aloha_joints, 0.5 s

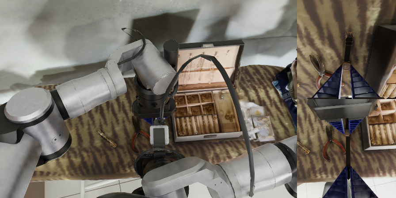R joints -78 -34 82 -135 -38 97 16, 298 -15 67, 54 11 -84, 20 -98 0, 8. L joints -79 22 -62 -57 78 85 26, 410 10 12, -7 -7 -99, 23 -97 5, 19. Camera 139 -8 781, 41 6 -91, 15 -99 0
[-1.387, 0.377, -1.084, -0.988, 1.365, 1.489, 0.459, 0.19, -1.369, -0.596, 1.435, -2.350, -0.655, 1.695, 0.274, 0.08]

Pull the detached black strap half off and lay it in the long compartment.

[-1.399, 0.417, -1.069, -1.053, 1.380, 1.525, 0.429, 0.33, -1.391, -0.828, 1.375, -2.433, -0.731, 1.573, 0.182, 0.00]
